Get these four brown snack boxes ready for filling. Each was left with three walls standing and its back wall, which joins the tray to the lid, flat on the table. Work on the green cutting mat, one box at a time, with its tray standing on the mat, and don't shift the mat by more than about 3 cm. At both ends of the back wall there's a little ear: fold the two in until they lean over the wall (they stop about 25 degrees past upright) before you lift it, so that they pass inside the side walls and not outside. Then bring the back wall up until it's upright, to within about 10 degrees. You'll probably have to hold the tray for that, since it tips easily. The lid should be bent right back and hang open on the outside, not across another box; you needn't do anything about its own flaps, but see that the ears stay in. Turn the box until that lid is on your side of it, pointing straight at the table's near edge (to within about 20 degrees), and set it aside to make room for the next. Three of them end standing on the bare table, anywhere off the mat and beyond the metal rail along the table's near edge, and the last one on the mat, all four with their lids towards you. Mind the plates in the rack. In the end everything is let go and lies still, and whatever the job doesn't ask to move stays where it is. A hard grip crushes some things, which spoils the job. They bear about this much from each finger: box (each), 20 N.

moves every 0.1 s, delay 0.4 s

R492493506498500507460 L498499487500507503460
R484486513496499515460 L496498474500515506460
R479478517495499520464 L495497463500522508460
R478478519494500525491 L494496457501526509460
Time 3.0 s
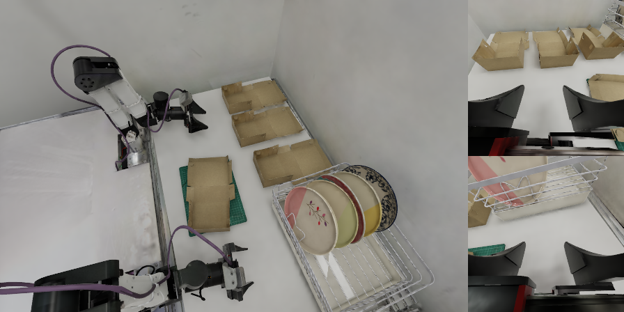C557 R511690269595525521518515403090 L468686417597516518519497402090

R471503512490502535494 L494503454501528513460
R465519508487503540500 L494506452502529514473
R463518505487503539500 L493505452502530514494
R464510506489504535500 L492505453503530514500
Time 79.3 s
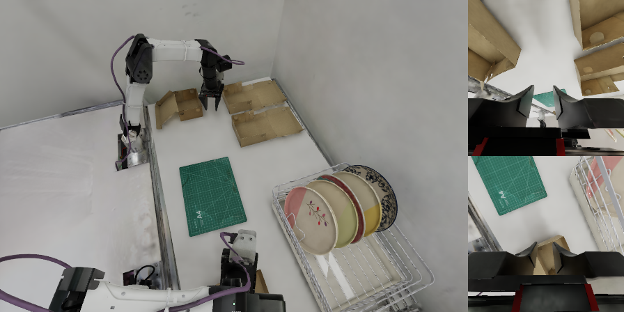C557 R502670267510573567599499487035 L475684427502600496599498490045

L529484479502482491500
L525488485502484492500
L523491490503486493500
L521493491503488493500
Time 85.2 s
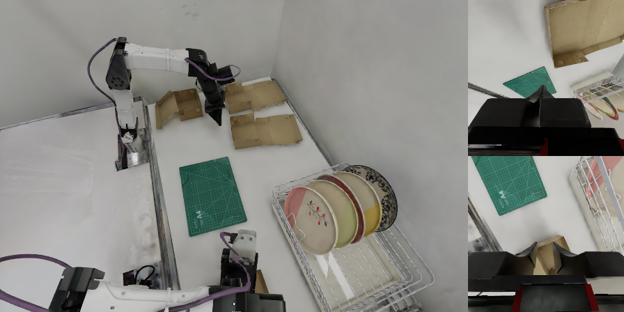C557 R502670267510573567599498487035 L485672396521598498598479494000

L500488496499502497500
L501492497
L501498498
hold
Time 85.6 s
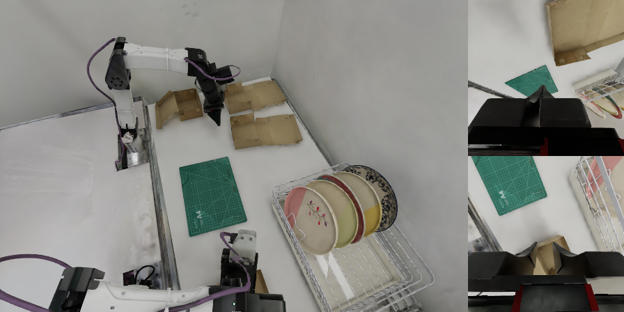C557 R502670267510573567599498487035 L484670395522597497597478492000

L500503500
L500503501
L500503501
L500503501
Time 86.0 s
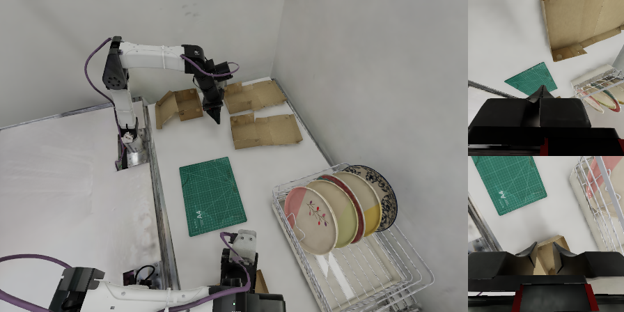C557 R502670267510573567599498487035 L484667394524597496596475491000

L500503500
L500502500
L500503500
L500503501
L507510508500495502540
L514517514500490504540
L522525520500488506537
L526529524500486506507
L524527527501486505500
L516517523502489503500
L515513520502490501500
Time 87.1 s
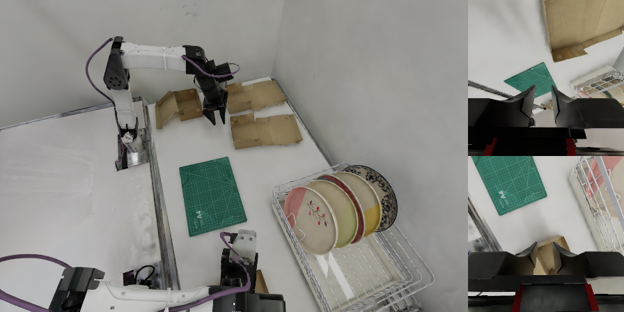C557 R502670267510573567599498487035 L486670395522597496597478494041

L514512518502492500500
L513515518502492501500
L512516518502492501500
L511515517502493501500
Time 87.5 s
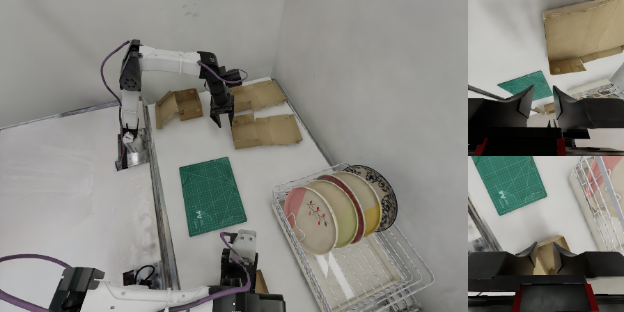C557 R502670267510573567599498487035 L491676399517598497599483501044

L511512516502493500500
L511511516502494500500
L511511516502494500500
L510511516502494500500
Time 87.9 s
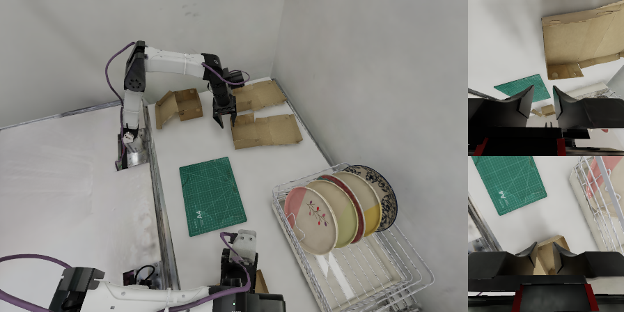C557 R502670267510573567599498487035 L493680401515599497599485505044

L508509514502494500500
L506507513502495500500
L506505512502495500500
L505505512502496500500
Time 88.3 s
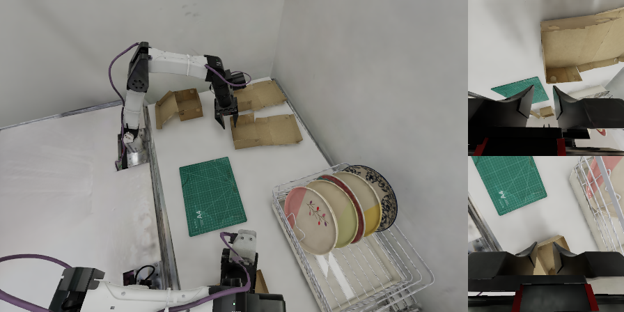C557 R502670267510573567599498487035 L494682402515599498599485507044

L505505512502496500500
L505505512502496500500
L504505510501496500500
L503503507
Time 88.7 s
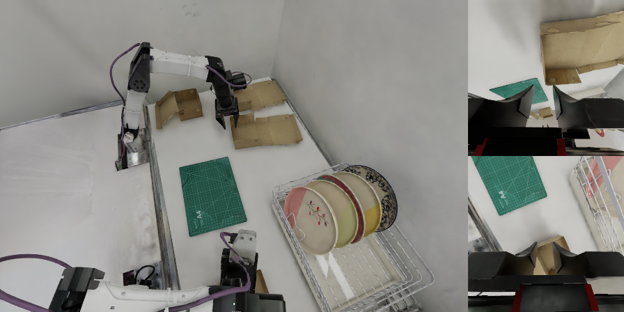C557 R502670267510573567599498487035 L495683402515599498599485508044

L501501503
hold
hold
hold
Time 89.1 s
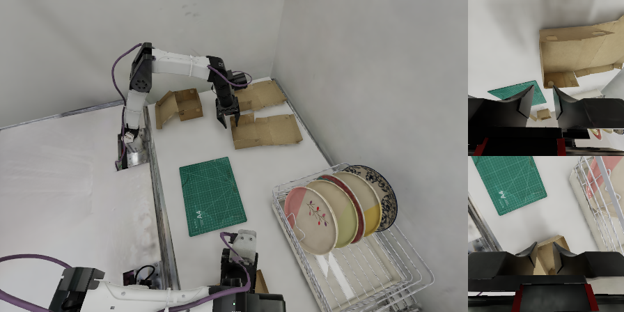C557 R502670267510573567599498487035 L496684405515599500598485511044

hold
L497510500500498500500
L494521501500496500500
L495530501500496500500
L496531501
L502523502
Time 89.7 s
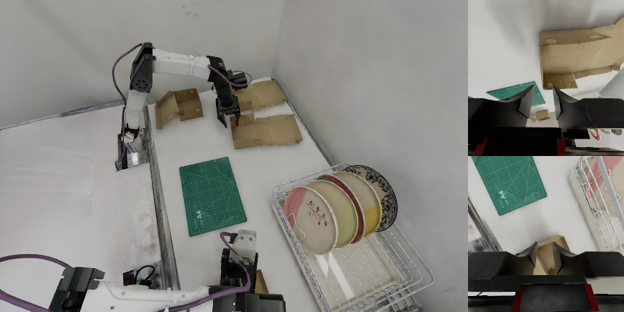C557 R502670267510573567599498487035 L497684405516599500598485512044

L504520502
L500519500
L498520500500500502488
L496519499500500503488
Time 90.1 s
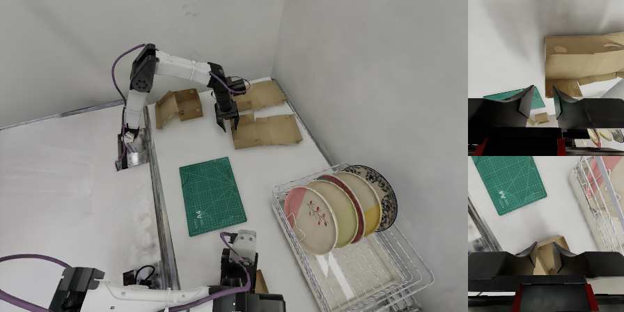C557 R502670267510573567599498487035 L496692406516599501598484515044

L495519499499500503491
L494519499
L494520498
L494519498
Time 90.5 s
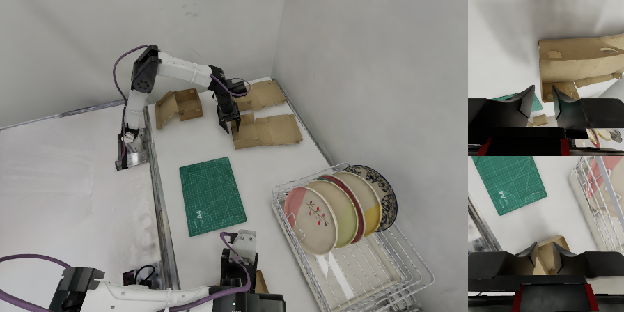C557 R502670267510573567599498487035 L498695406518598501597482515033

L493516498
L493513498
L492510498
L492510498
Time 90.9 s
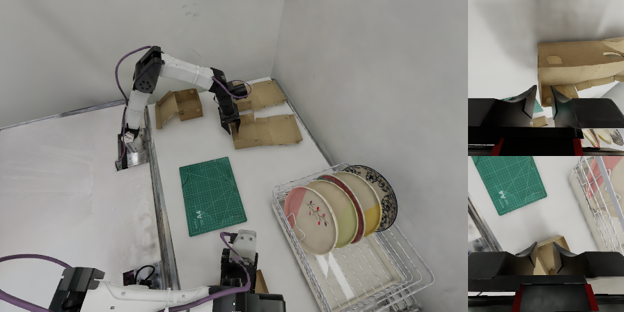C557 R502670267510573567599498487035 L499697406518598501597482515033

L491510498
L491510498499500503500
L492508498
L495505498
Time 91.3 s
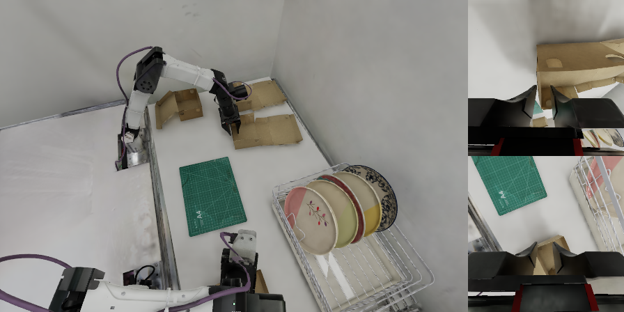C557 R502670267510573567599498487035 L499698406518598501597482515033

L499502499
hold
hold
hold
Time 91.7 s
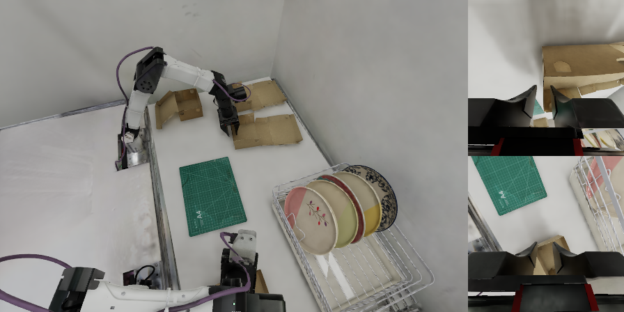C557 R502670267510573567599498487035 L497701406515599501598485515033

L500500499500500500495
L500500499500500500495
L500500499500500500490
L500500499500500500490
L500500499500500500490
L500500499500500500490
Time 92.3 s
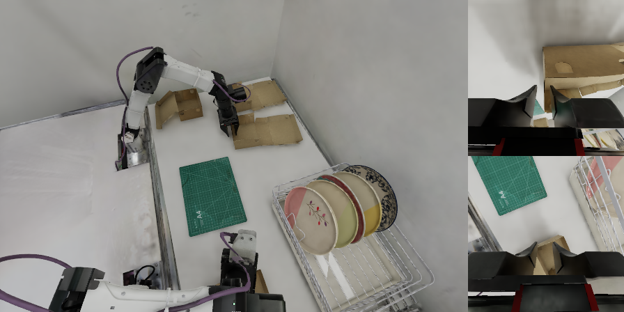C557 R502670267510573567599498487035 L497701406515599501598485515028

L500500500500500500491
L500499500500500500492
L500499500500500500495
L500499500500500500495
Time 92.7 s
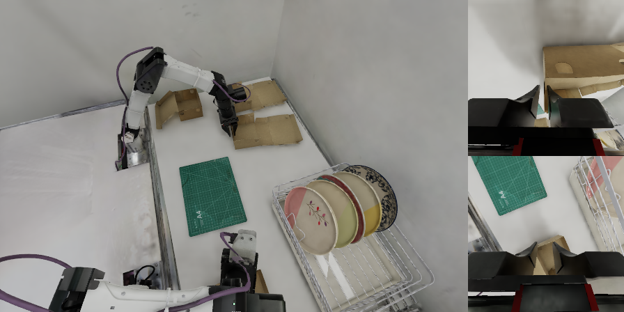C557 R502670267510573567599498487035 L497701406515599501598485515016

L500499499500500500495
hold
hold
hold
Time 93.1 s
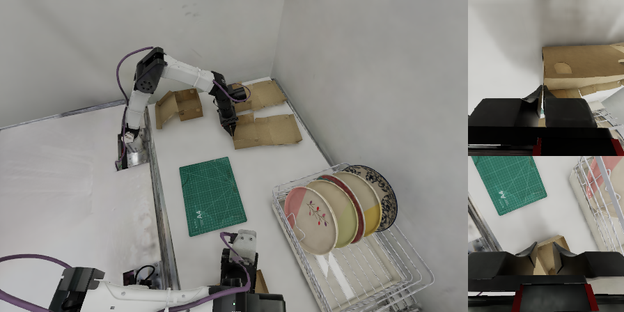C557 R502670267510573567599498487035 L497701406515599501598485515002

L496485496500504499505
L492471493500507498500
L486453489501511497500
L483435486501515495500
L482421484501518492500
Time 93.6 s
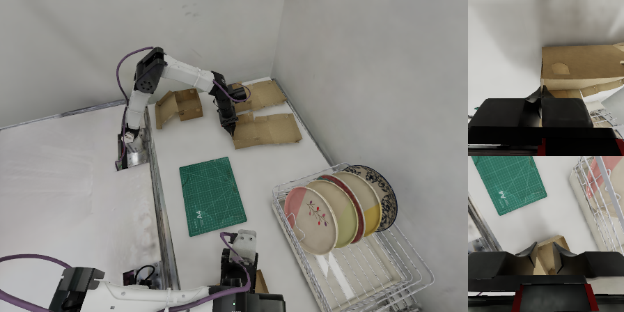C557 R502670267510573567599498487035 L497701406515599501598485515002

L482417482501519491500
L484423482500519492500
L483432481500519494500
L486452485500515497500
